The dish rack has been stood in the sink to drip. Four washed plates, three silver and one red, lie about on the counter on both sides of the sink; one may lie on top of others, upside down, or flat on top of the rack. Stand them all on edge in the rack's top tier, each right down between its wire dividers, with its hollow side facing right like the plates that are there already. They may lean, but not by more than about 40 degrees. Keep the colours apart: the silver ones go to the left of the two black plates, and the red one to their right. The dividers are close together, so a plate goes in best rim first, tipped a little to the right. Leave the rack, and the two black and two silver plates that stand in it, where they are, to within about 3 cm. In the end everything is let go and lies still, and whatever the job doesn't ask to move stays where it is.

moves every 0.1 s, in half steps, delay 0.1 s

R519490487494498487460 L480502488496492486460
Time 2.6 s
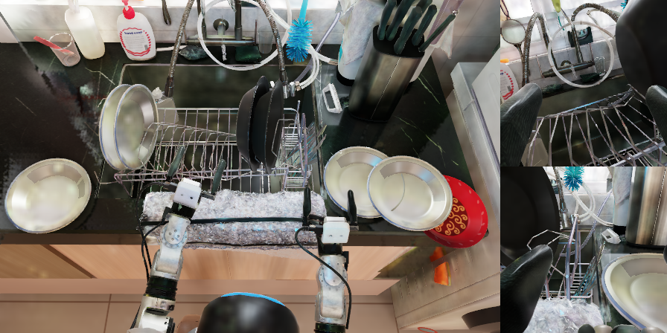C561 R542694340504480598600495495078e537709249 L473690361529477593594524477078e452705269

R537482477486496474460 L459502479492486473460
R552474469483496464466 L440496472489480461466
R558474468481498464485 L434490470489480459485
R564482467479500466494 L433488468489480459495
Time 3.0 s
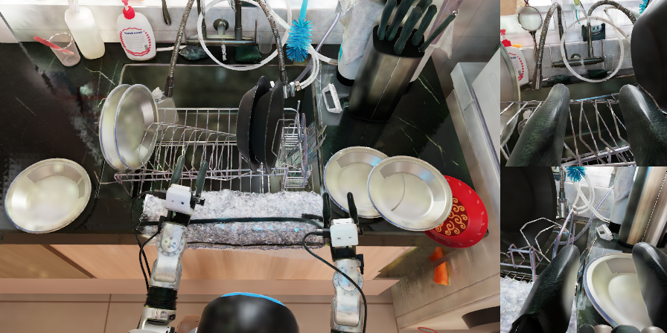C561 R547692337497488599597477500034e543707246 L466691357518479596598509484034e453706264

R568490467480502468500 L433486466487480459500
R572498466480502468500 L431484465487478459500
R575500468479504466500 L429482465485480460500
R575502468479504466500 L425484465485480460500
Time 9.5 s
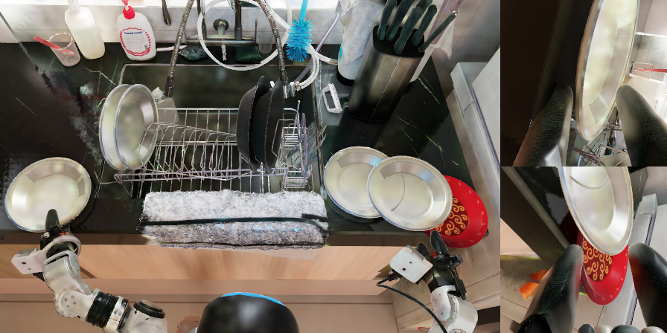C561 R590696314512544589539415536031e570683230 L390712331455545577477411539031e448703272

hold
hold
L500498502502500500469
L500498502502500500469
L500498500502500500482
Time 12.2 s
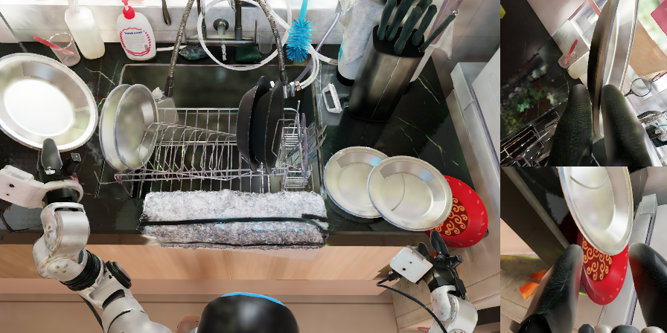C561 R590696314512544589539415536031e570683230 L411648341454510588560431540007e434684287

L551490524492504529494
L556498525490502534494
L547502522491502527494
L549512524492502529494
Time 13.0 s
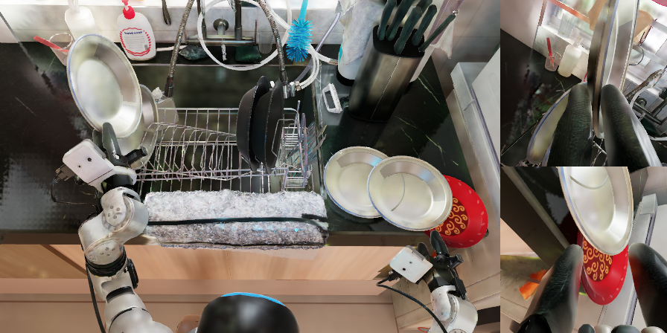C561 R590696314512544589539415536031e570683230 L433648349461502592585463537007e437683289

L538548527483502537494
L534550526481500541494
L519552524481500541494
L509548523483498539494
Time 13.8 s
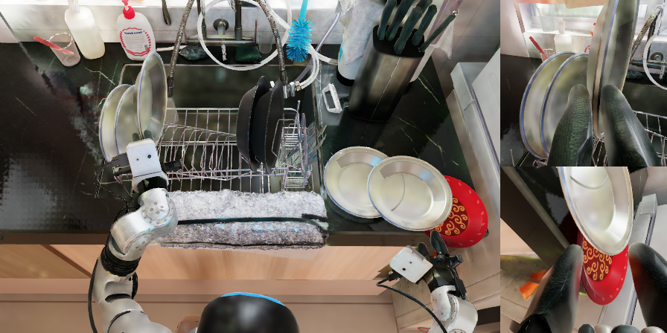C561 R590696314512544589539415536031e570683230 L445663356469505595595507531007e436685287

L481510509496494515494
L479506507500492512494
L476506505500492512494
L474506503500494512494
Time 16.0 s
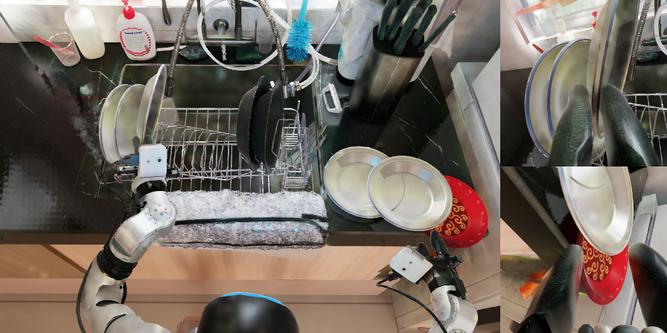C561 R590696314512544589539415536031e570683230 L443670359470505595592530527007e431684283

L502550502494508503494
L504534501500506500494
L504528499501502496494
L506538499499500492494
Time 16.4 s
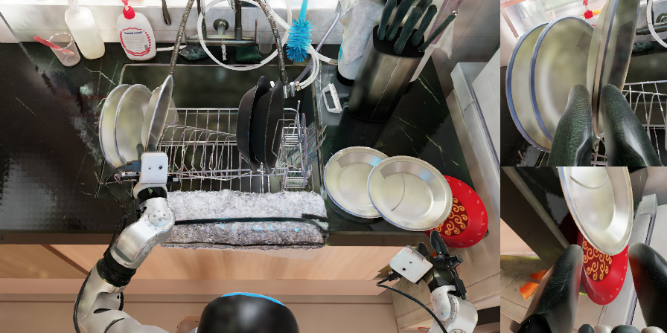C561 R590696314512544589539415536031e570683230 L443678359474507596593530523007e430687280

L512540498496500486494
L508526499497502490494
L496520501496500484494
L488518502495500480494
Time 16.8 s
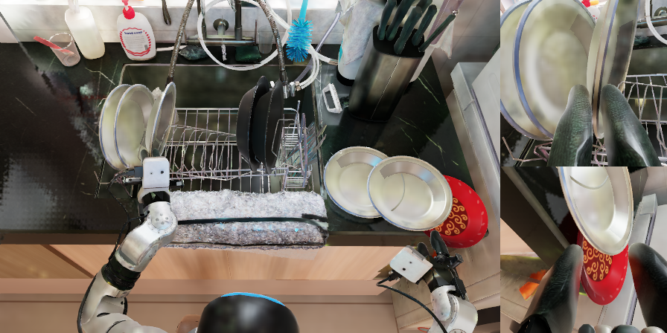C561 R590696314512544589539415536031e570683230 L444683359474510596594524523007e431689278

L484518502495500476494
L490512501496502484494
L492510501498502486494
L490512501496500484494
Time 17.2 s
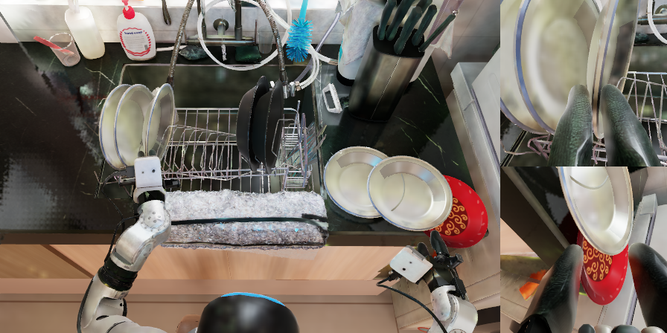C561 R590696314512544589539415536031e570683230 L442686359475514596596515522007e431690277

L488514502496500482494
L488516502495500480494
L492516499496500484494
L496514499495500491494
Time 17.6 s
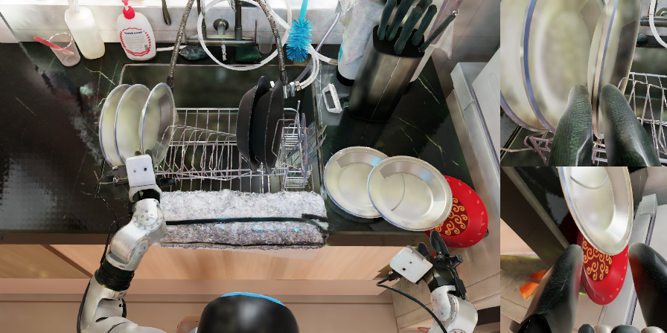C561 R590696314512544589539415536031e570683230 L440686360476517596597506523007e431690276

L500514498
L502512498
L502512498
L502512498
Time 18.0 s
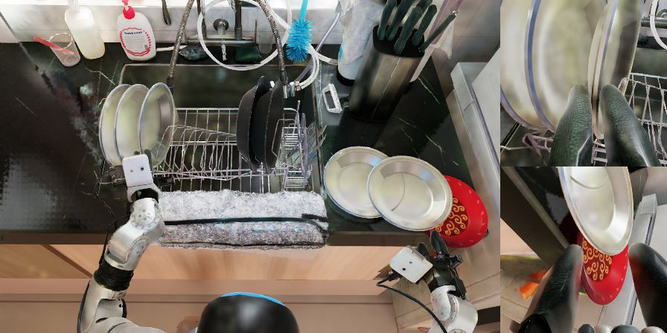C561 R590696314512544589539415536031e570683230 L440686360477518596597504523007e431690276

L504512497
L502510498
L502510498
L502508498
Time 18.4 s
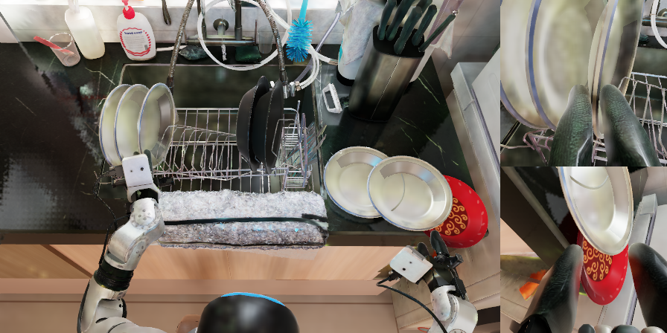C561 R590696314512544589539415536031e570683230 L439687360476518595597504524007e431690276

L502506500
L502504500
L502504500
L502504500
L502504500
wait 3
L502502500500502500525
L502502500500502500525
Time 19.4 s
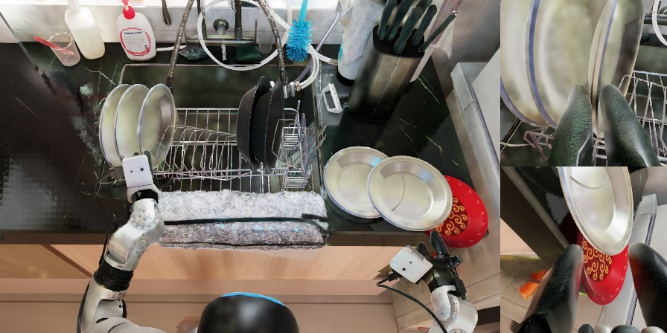C561 R590696314512544589539415536031e570683230 L439688359476520595597504523010e431691276

L500494500504500499518
L496484503506498499500
L496484503506498499500
L498488502
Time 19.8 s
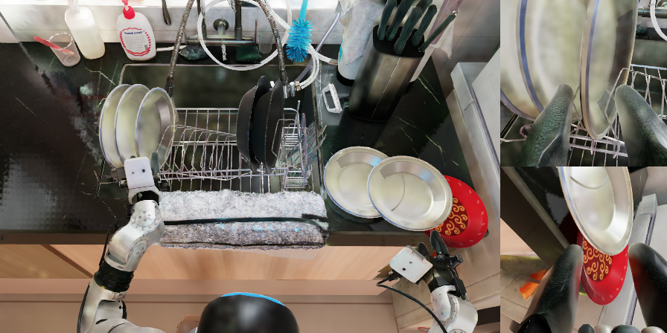C561 R590696314512544589539415536031e570683230 L440690359478521595598504522030e431691275

L498488502
L498490500
L498494500
L498496500
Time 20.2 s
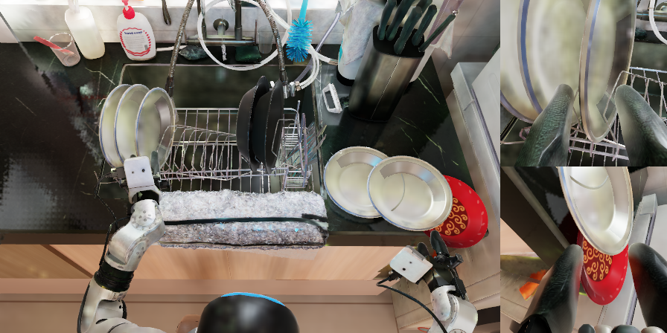C561 R590696314512544589539415536031e570683230 L440688359478520595598504522030e431691275

hold
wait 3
R497514508498494486500 L502498488
R492528519496490472500 L507496473
R491540523495486462500 L513494448
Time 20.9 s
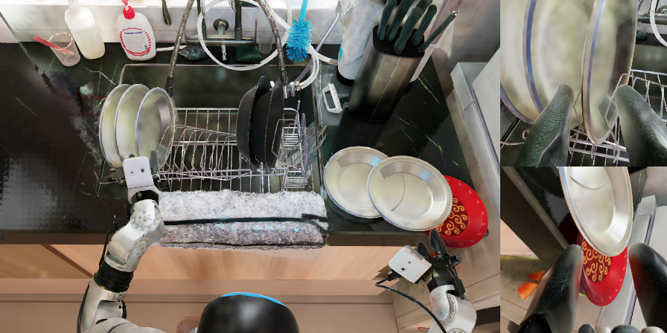C561 R589697315512543589536414537031e570683230 L440687358477518595597504523030e431691275

R489540524495484462500 L520494435
R492532517496488470500 L519492443
R493528523497490474500 L514496468
R495526527497490478500 L506504487
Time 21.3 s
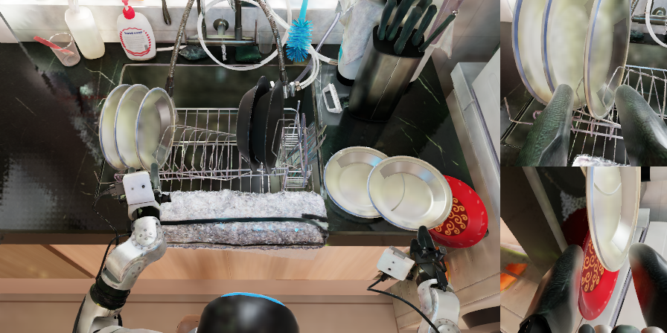C561 R588703319513542590515410540031e571683233 L442685349477518596597503523030e429692270

R498526529497492480500 L501510496
R500522516496494486500 L502512498
R502514514497498492500 L502512498
R502506516 L502510498
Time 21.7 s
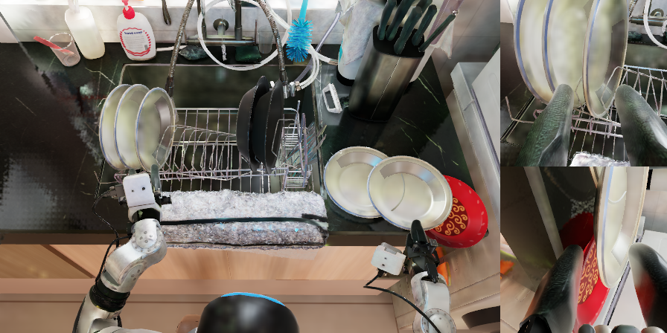C561 R587706323514542590504409541031e572684236 L442685349477518596597503523030e429692270

R503502520 L500508498
R504504518 L500504500
R504506516 L502502500
R502506516
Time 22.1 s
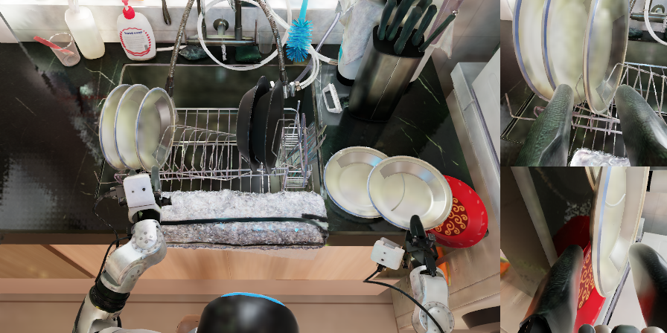C561 R588706326514542590503409542031e572684239 L442686348477519595597504523030e429692269

R502504512
R501504508
R501502504
hold
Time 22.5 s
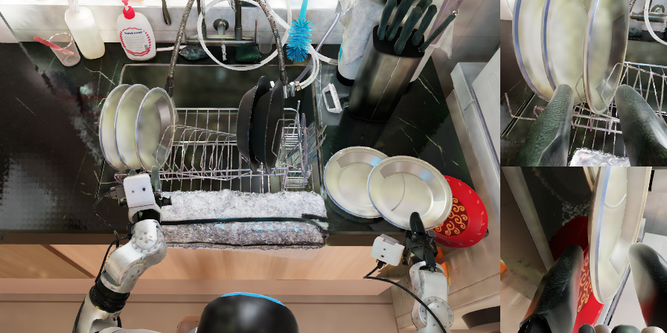C561 R588707328514542590503409542031e572684241 L442686348477519595597504523030e429692269

hold
hold
hold
hold
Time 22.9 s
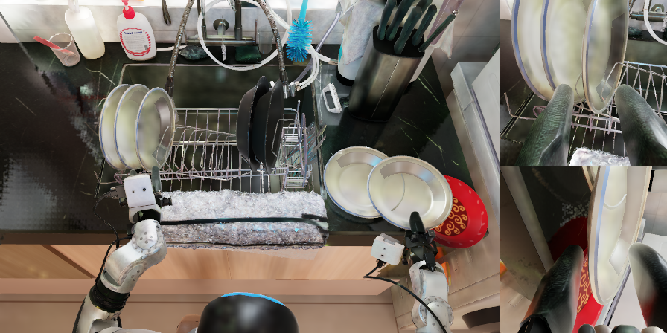C561 R588707328514542590503409542031e572684242 L443686348477519596597504522030e429692269

hold
R500500500502500500469
R500500500502500500469
R500500500502500500482
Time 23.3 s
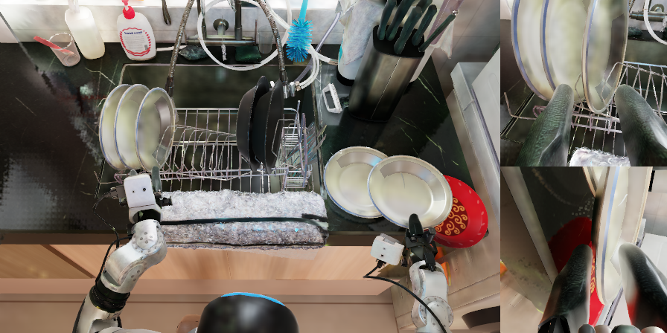C561 R588707328514542590503409542012e572685242 L443686348477519595597504522030e429692269

R500496500502500500493
R500498500502500500494
R500496500500500500494
R500496502
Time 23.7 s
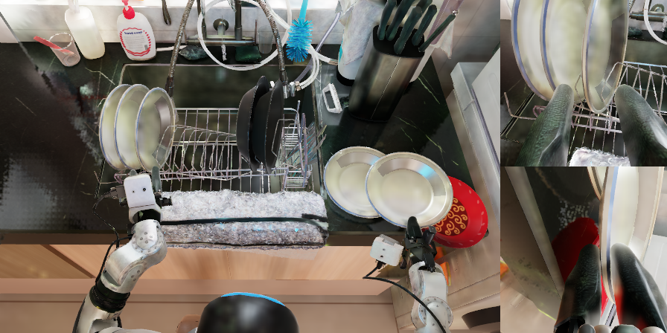C561 R588707328514542590503409542007e572685241 L443686348477519595597504522030e429692269

hold
R500496502
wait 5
R489472493501498510494 L475496493
R478446487503494520494 L448492487502502502500
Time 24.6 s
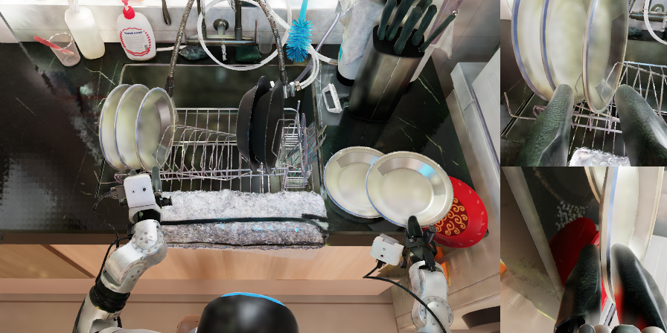C561 R588707328513543589503410543007e572684241 L442686348477519595597504522030e429692268

R467422482506492528494 L429486483
R476442489507494521494 L452482490
R470444490507492519494 L453482494
R464442487505490522494 L442488491
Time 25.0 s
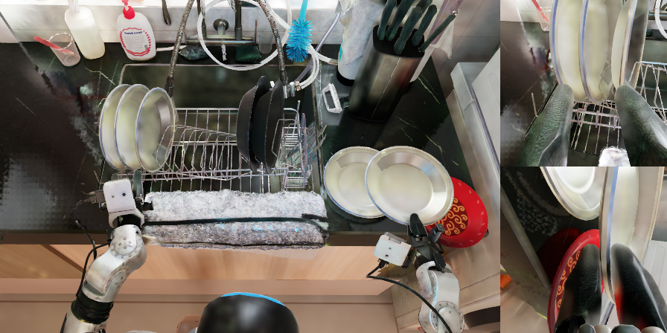C561 R584697326506542590511410541007e573682239 L434686346477519596597505522030e425690262

R453430482505488524494 L426490487
R466444486505492520494 L445486493
R464446487505490520494 L443484495
R460446485503488522494 L437484494
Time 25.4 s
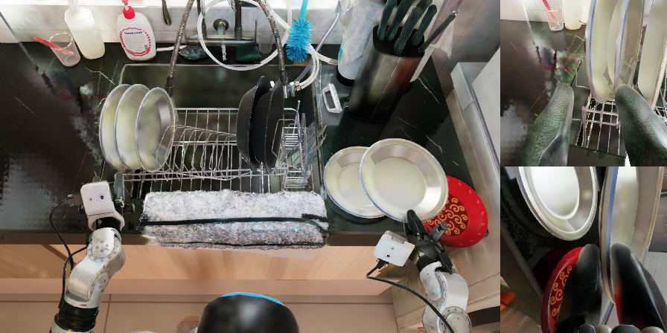C561 R578686324496540592520410540007e574680237 L424685344479519596598504521030e422687257

R449436482505486526494 L422484492500496498500
R462452485503490520494 L439484496
R460452487503488520494 L438482492
R454448490503486524494 L434482488
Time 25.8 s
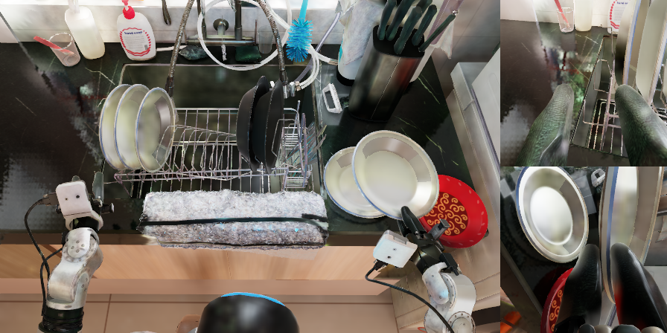C561 R570677321485536592528412539007e574679237 L414684343478520596598503522030e420684254

R444438489506484528494 L420476486502496502500
R463462493503490520494 L442478491
R463466495501490522494 L467484494
R455460496501488526494 L487488496
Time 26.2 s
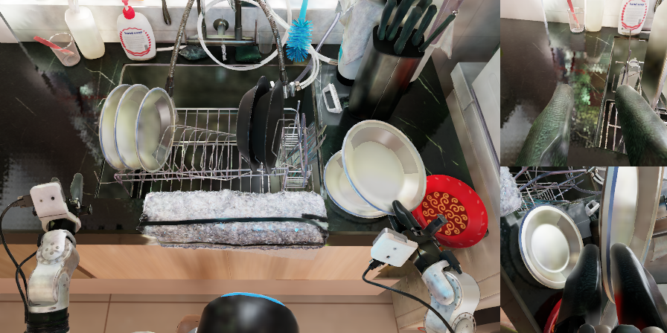C561 R563667320473530592535415538007e575678239 L405682342477520595597503523030e419681252

R447452495502486528494 L490490497
R443456499502484530494 L492492497
R440456504500484532494 L492492497
R446464507500486530494 L494494497
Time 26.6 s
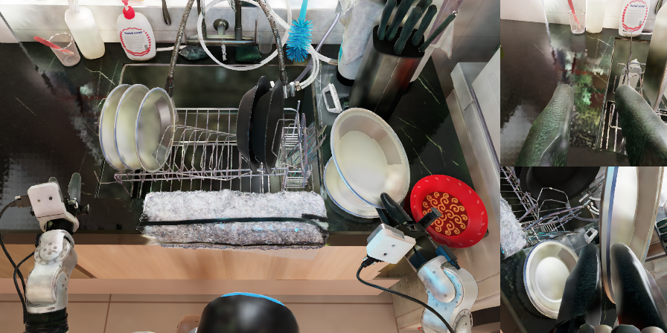C561 R553657320462521590544419538007e576676243 L404682342477520595597503523030e419681252

R443472511496488533494 L496496499
R442472516495488537494
R447478515494488531494
R447486523492490531494
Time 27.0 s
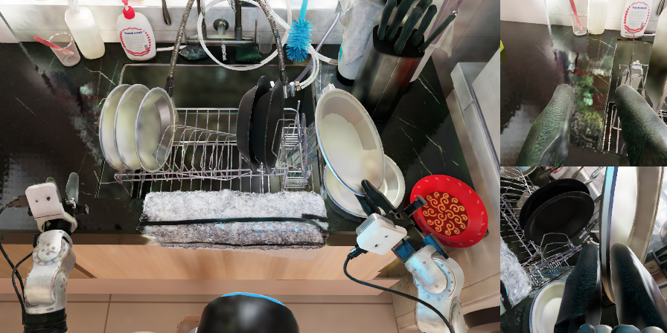C561 R542648321451510587555426539007e576673250 L403681341476519595597503524030e419681252

R443486530492490535494
R445488527492490533494
R444496534490492532494
R441494540490494534494
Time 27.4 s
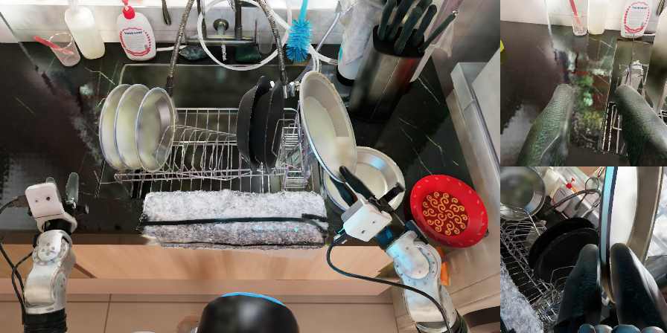C561 R532642325445500583564437543007e575672260 L403681341476519595597503524030e419681252

R443496540490494532494
R443502546486496530494
R442502552484500530494
R436500551486498530494
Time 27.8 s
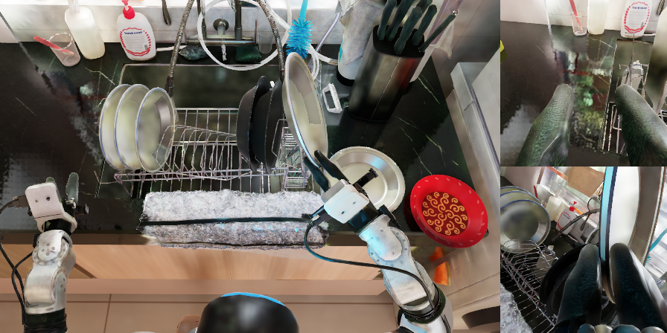C561 R522638330443491581573450546006e570673271 L403681341476519595597503524030e419681252

R436506553484502528494
R435504555481504527494
R428502554481504527494
R453506538486502516494
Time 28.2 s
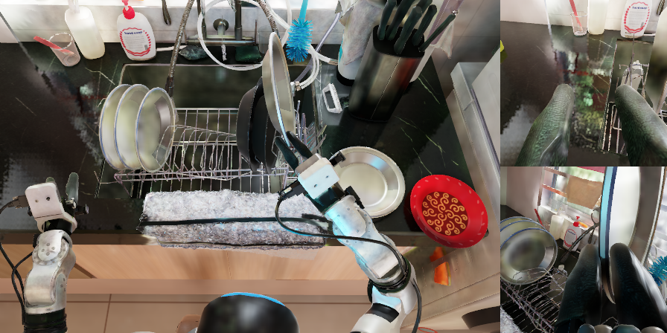C561 R510636339446487583581468548006e559673283 L403681341476519595597503524030e419681252

R450508535485504512494
R442502538484510514494
R421500541480508519494
R421506541476510517494
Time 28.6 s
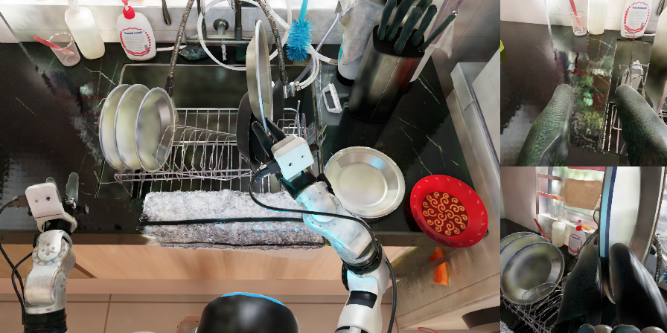C561 R501636345450488586586482547006e548672290 L403681341476519595597503524030e419681252

R420508539474512516494
R424510532476512513494
R423516528473514512494
R422520524473516512494
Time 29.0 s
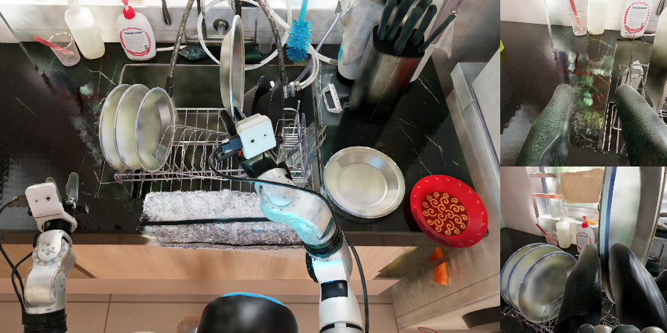C561 R488637351458496591591498542006e533669295 L403681341476519595597503524030e419681252

R430516517477514511494
R437532512479514511494
R441544510481514511494
R432550505481510513494
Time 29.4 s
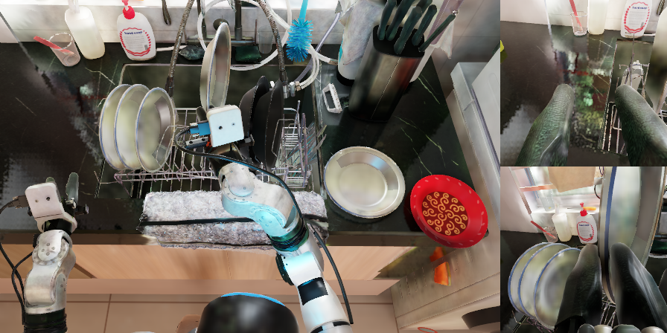C561 R479640354466506594594510534006e521667294 L403681341476519595597503524030e419681252

R444560505487508512494
R456568504491508511494
R462568501497506508494
R463542495501500506494
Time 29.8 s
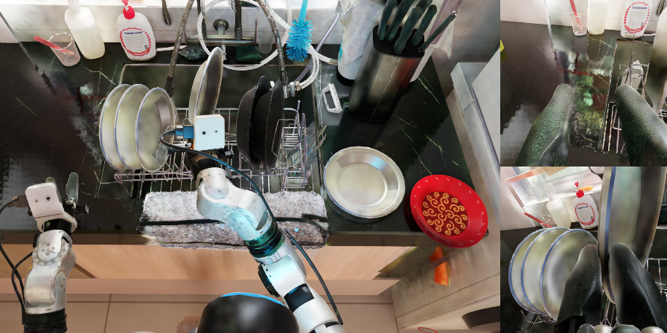C561 R471654357472516595594524523006e514672291 L403681341476519595597503524030e419681252

R467532492505498505494
R473528493506496503494
R473528491508496503494
R472518489508494501494
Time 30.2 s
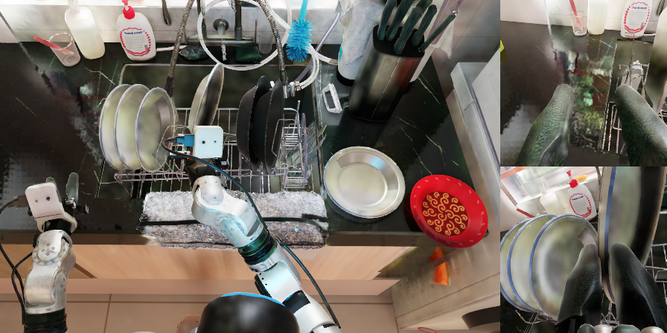C561 R470664358475518595594529520006e512677288 L403681341476519595597503524030e419681252

R472510487508494503494
R470506488508492501494
R470504488508492501494
R472502487508492499494
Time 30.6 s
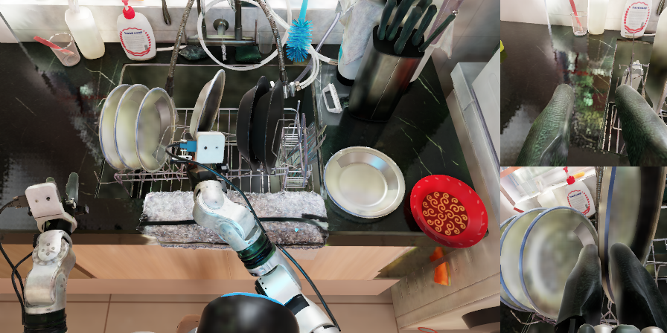C561 R470668359475517595593531519006e513680287 L403681341476519595597503524030e419681252

R472502487508494501494
R470502486508494501494
R472498486508494499494
R472490486508492499494
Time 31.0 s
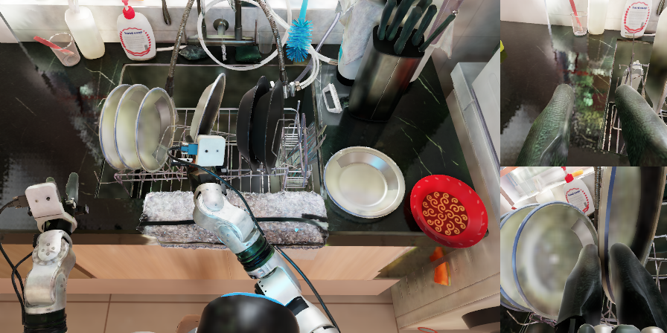C561 R470671359476516596593533518006e512681286 L403681341476519595597503524030e419681252

R472486486508492499494
R472486486508492499494
R474486485508492497494
R472486484508492497494
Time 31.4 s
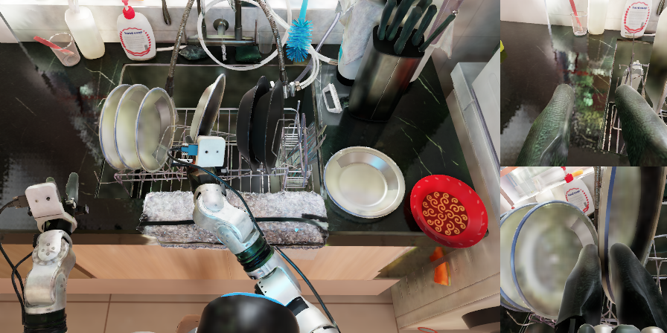C561 R470672359475516596593533518006e512682286 L403681341476519595597503524030e419681252

R478488487506494497494
R487488492
R494492497
R498494498
